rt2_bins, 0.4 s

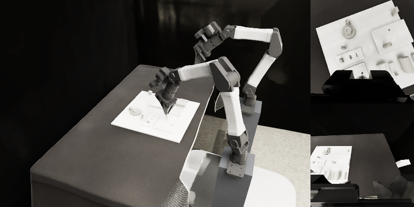R 331 -251 218, 73 0 -68, -1 -100 -1, 74. L 392 107 62, 38 -14 -91, -36 -93 -1, 10. Camera 22 1153 819, 33 -78 -53, -92 -39 0

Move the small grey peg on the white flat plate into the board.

0 128 128 128 128 128 128 0 128 128 123 128 129 128 255
